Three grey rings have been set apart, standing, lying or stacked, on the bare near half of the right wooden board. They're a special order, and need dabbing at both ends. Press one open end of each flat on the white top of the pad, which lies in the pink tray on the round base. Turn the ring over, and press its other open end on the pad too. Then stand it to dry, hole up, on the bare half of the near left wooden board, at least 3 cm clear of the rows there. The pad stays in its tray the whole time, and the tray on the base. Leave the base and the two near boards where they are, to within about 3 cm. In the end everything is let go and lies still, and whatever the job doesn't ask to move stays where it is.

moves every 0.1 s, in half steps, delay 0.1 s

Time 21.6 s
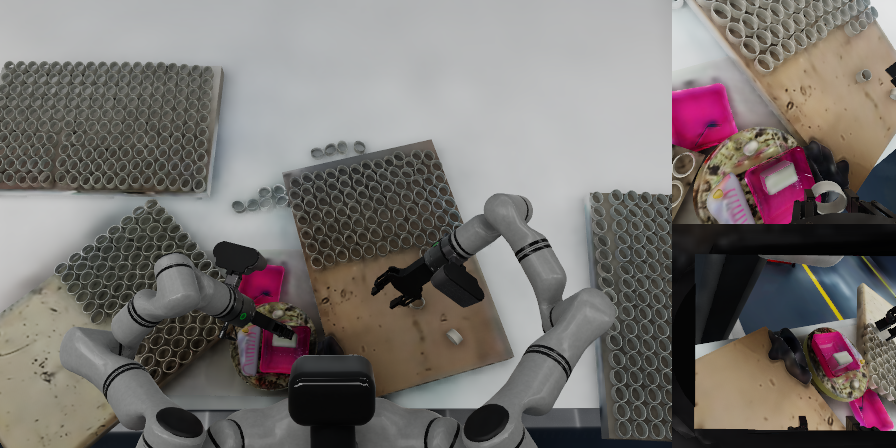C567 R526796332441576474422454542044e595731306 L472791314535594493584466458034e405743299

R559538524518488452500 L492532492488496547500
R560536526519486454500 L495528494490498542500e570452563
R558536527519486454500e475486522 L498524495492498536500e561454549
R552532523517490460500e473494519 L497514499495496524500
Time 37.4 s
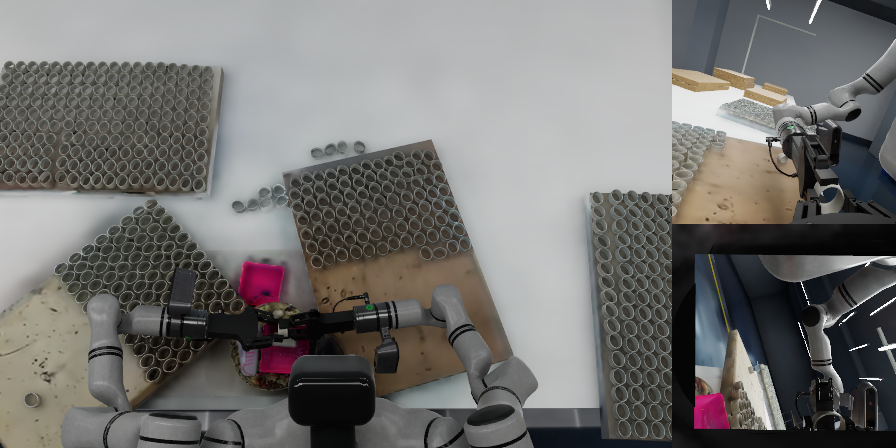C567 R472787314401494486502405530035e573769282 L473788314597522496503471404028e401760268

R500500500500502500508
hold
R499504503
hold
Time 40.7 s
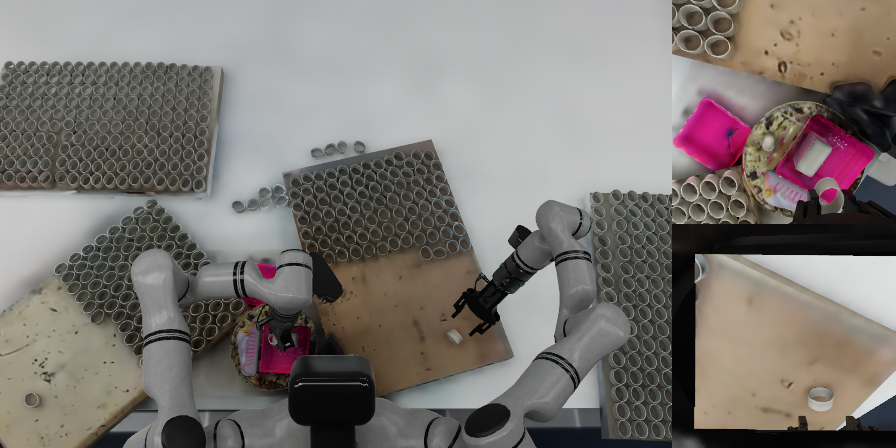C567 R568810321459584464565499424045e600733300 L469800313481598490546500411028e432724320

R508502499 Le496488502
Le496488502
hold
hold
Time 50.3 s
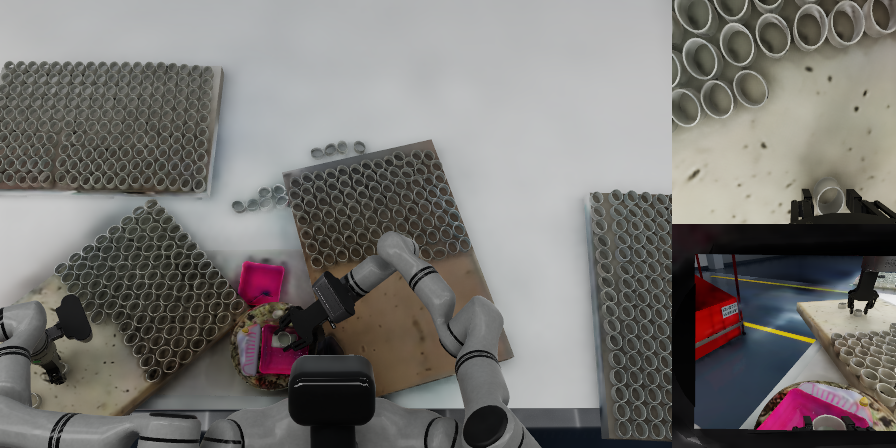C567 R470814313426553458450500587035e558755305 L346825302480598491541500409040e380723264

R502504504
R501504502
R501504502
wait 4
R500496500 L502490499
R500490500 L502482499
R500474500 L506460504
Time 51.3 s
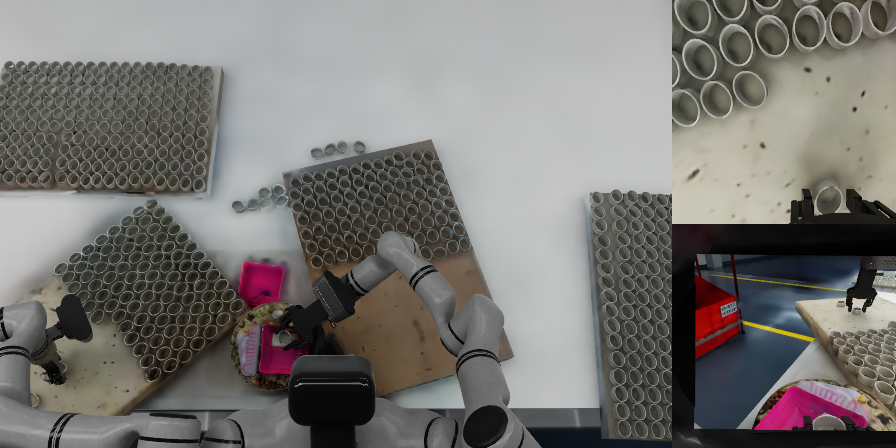C567 R470814314427553458451500587035e558754306 L346825302480598491541500409040e380723264

R503460501498502501500 L511444506502500499500
R503450507492510501500 L529434516504500494500
R502446514486518502500 L546430519504498489500
R502456523477528502500 L571438532509498485500
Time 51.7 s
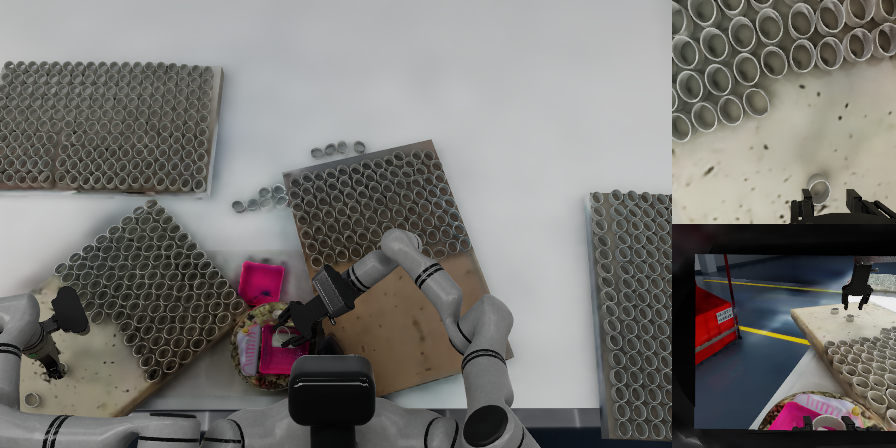C567 R470805315425552460455504589035e562754305 L351813304484598492542500409040e379716263

R501464532469536503500 L587448538512496482500
R501472537464542503500 L597456540510496478500
R499474538460546505500e540518471 L598456542510496478500
R500474539459544507500e534518469 L602456547512498477500e500502500
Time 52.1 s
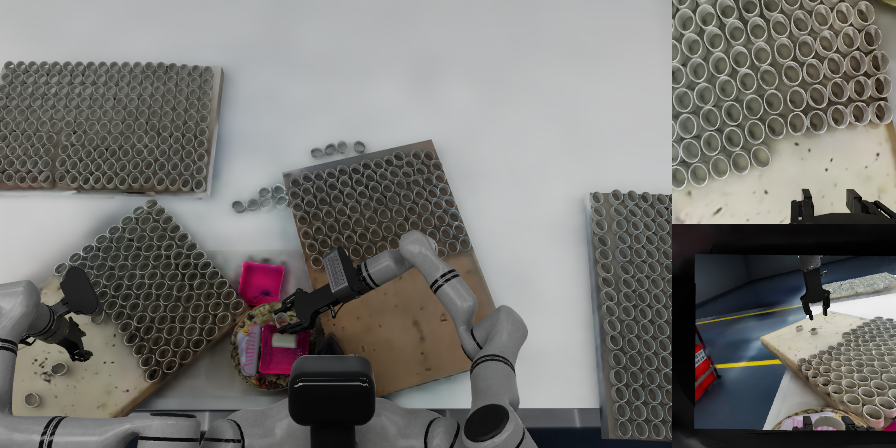C567 R470799320416544469477523594035e568757302 L367804311496600498545500411040e379710262

R503474540458542508500 L601456545512498477500e501508502
R500474539457540511500 L605458543511498475500
R499474538456538513500 L605456545512498477500
R499474538453536517500 L605456545512498477500
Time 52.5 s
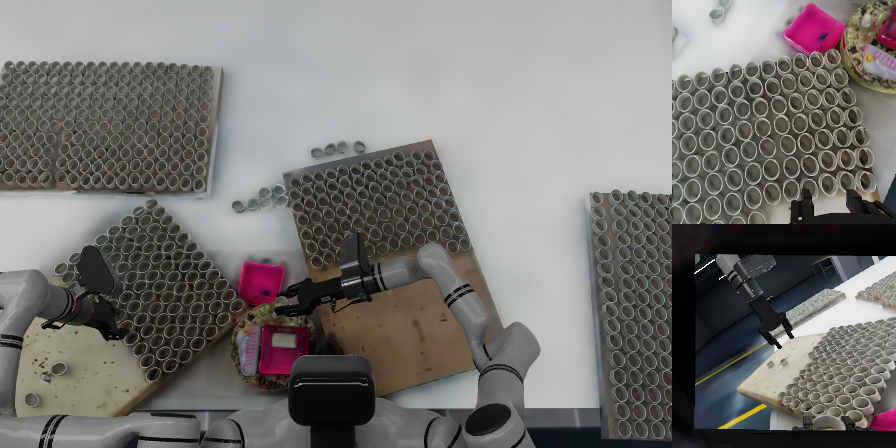C567 R469793330406531487506555583035e573761295 L391794322515599508548500412040e379711263

R499474538454536519500 L604456546512498477500
R499474538452534519500 L604456548514498476500
R498472536453532523500 L607456549514498476500e502524519
R499472538452528526500 L606456547514498476500e503528523
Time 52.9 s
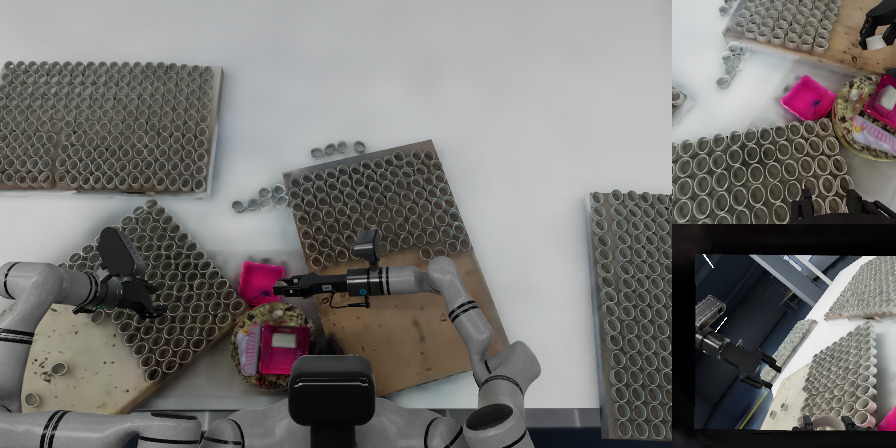C567 R469788338401517503515581556035e573766288 L413784331530594517551499414040e379712266

R499472538451526528500e493514475 L607456544514498476500
R500472539451526528500 L605456545512498477500
R499474538451524528500 L606454547514498476500
R499474538453522532500 L608454546514498476500
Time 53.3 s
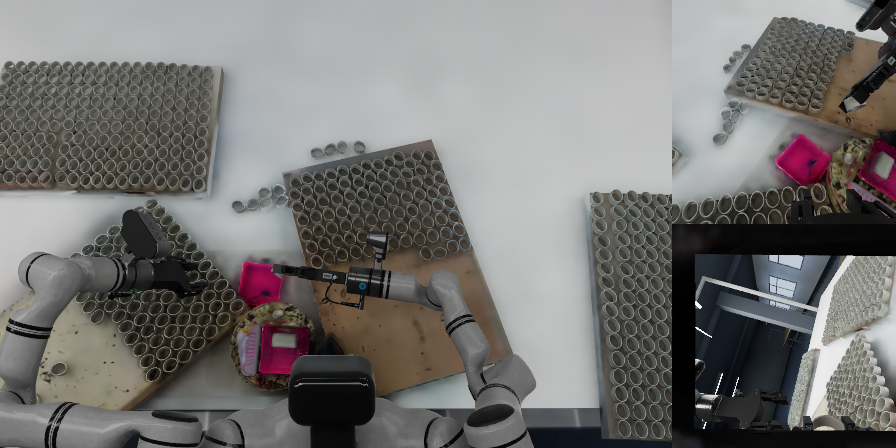C567 R469783346402502519506598521035e571769283 L434776341545586526554497416040e380717271

R499472538455520536500 L607454544514498476500
R500472539454518538500 L595460541513500479500e515534539
R499472538454516540500e476508491 L581466534510500483500e516532537
R499476533459514536500e482504493 L558476522508500488500
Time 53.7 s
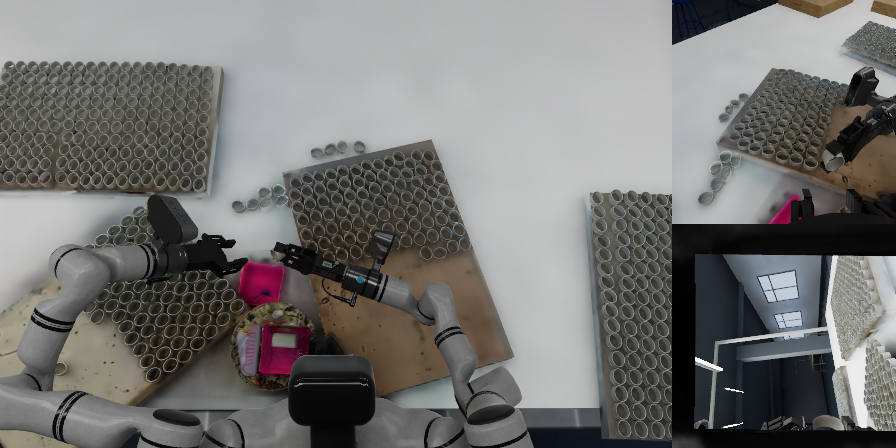C567 R469778353406488532485599492035e566771279 L452768349556576533555496417040e382721277

R503480531466512531500 L537484514506500493500
R503486521477508521500 L516494506
R501490513486504513500 L505496502
R503494507492502506500
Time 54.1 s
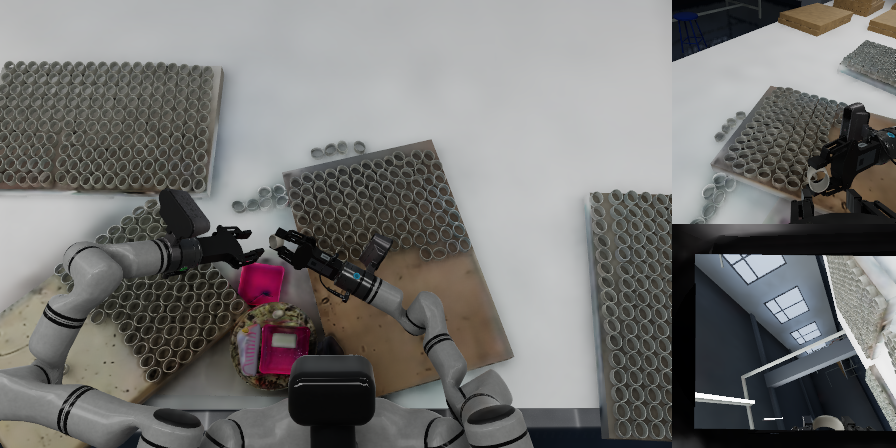C567 R469775359413479544464589471035e562772278 L461764352560571536556495417040e384724280

R502496504
R502496499
hold
hold
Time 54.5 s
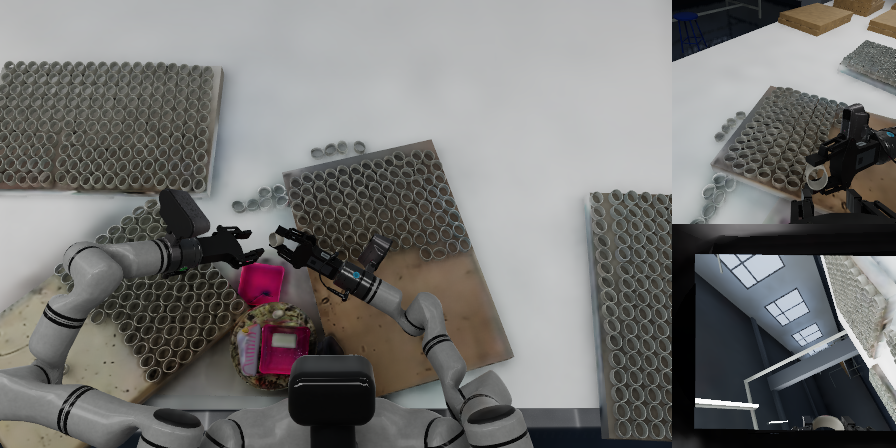C567 R469774360413478545462587468035e561773277 L461764352560571536556495417040e384724281

hold
L511508506
L518518512
L529528516502502499500
L536536521
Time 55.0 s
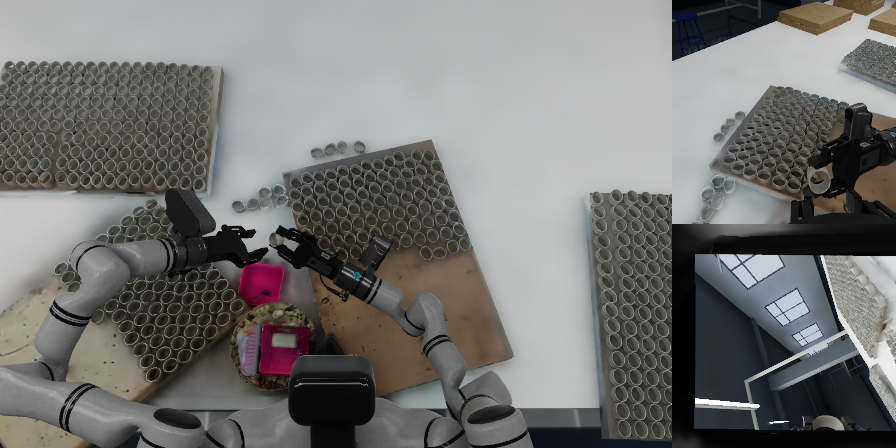C567 R469774360414478545461587468035e562773277 L463767354560571536556496417040e385725282

L532532518
L524522515
L516514512
L512512508
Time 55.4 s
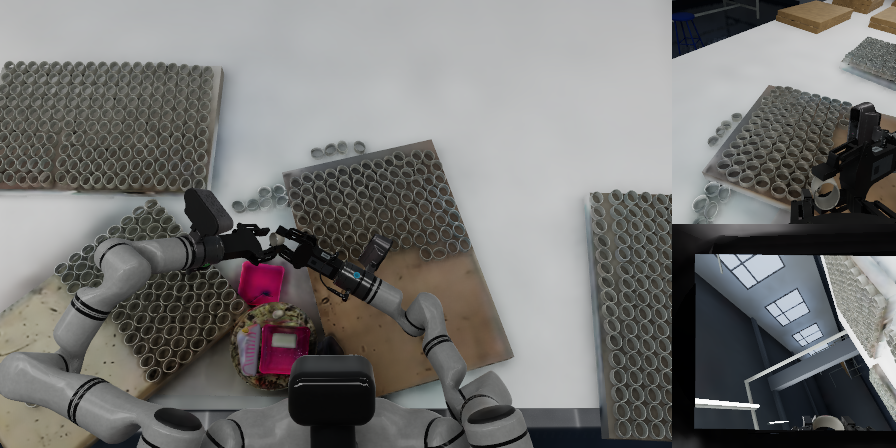C567 R469774360414478545461586468035e562773277 L468773357560571536555496417040e387729286

L507506506
hold
hold
hold
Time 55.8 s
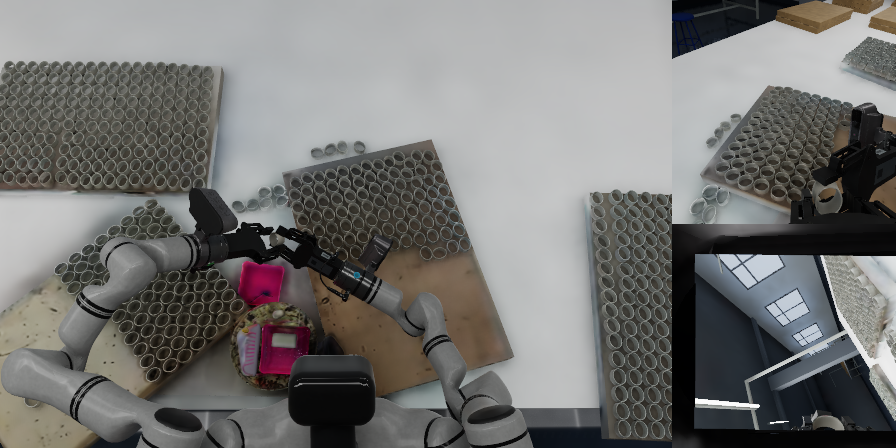C567 R469774360414478545461586468035e562773277 L470774358560571536555496417040e388730287

hold
L500500500502500499494
L500500500502500499494
L499502498500500500488
L500500500500500500488
L500500500500500500488
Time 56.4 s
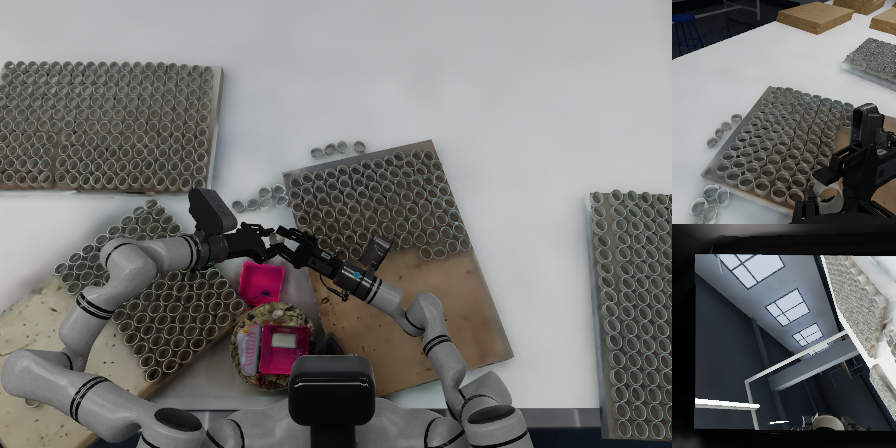C567 R469774360414478545461586468035e562773277 L470774358561571537555496417029e388730287

L500500500500500500488
L500500500500500500494
L500500500500500500494
L500500500500500500494
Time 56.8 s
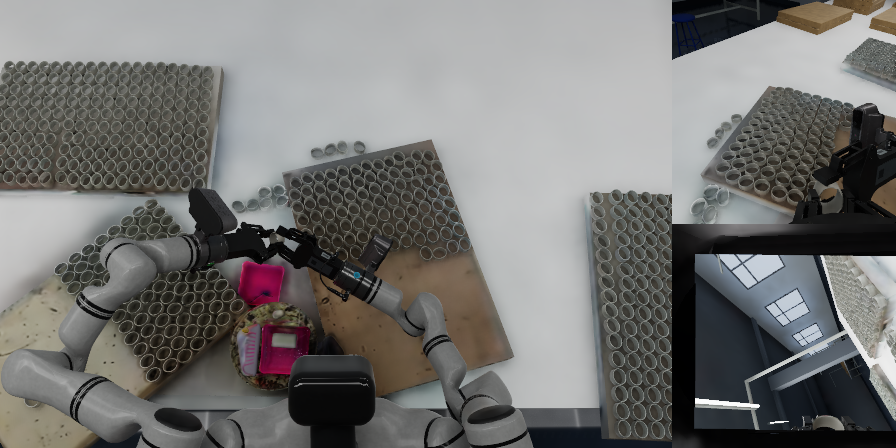C567 R469774360414478545461586468035e562773277 L470774358561571537555496417026e388730287

L500500500500500500504
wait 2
R500500500500500500514
R500500500500500500512
R500500500500500500508
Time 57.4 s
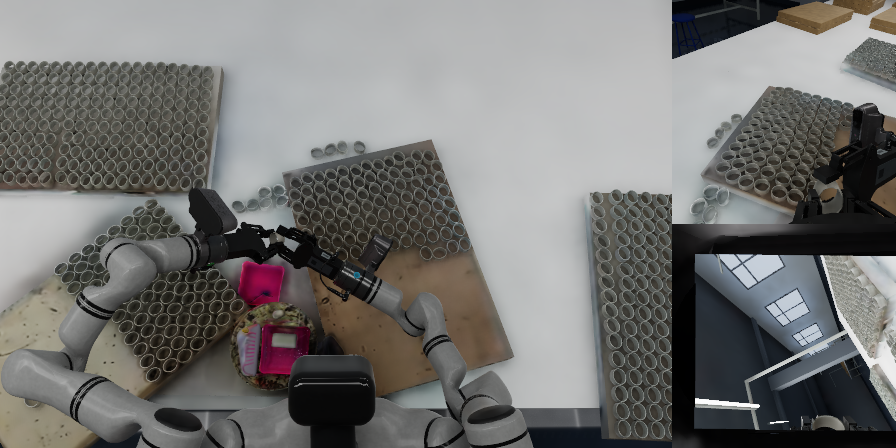C567 R469774360414478545461586468042e562773277 L470774358561571537555496417026e388730287

hold
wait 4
R509502496 L497498499
R516504493 L495494498
R541510484 L487492486499500503500
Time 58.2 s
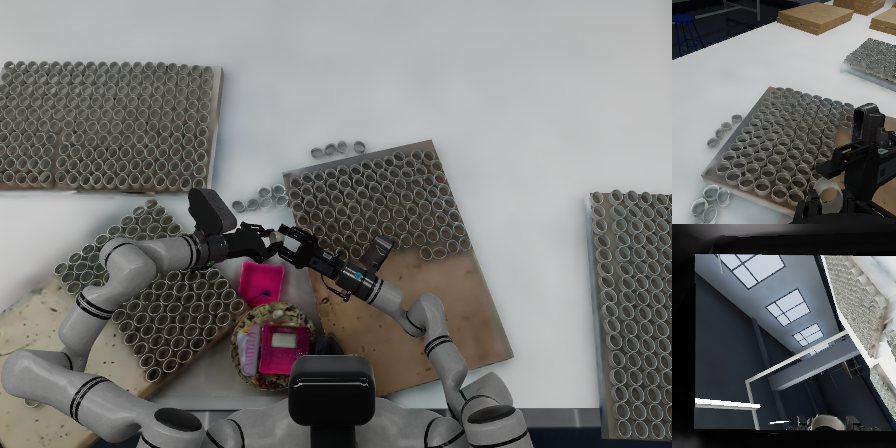C567 R471774359414478545461586468046e563773276 L470774358561571537555496417026e388730287

R559514476 L483490477497502508500
R587518474 L485502461491504519500
R601516472e567490474 L487512451488508527500
R601516477e564486480 L494530442486512537500
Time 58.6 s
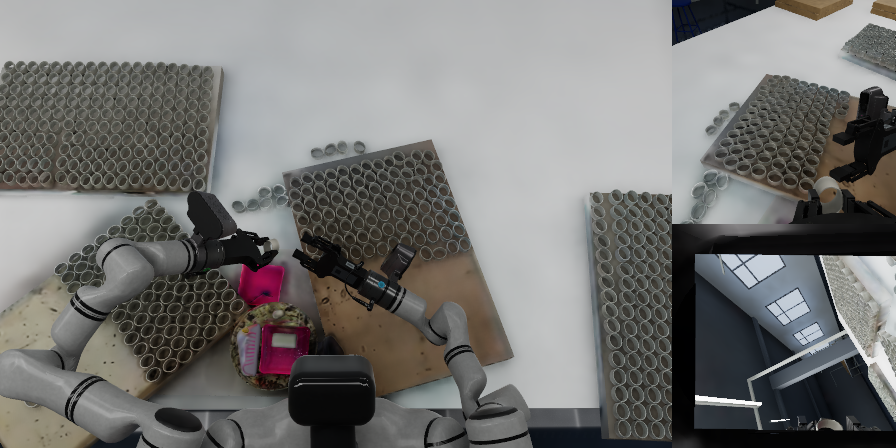C567 R484776354414477545461586468046e570773271 L467774352555577532554496416026e388725288

R593514483 L500542436482512543500
R564512487 L506544434484514547500
R540508491 L505542437484514547500
R515504495 L508542435483516545500
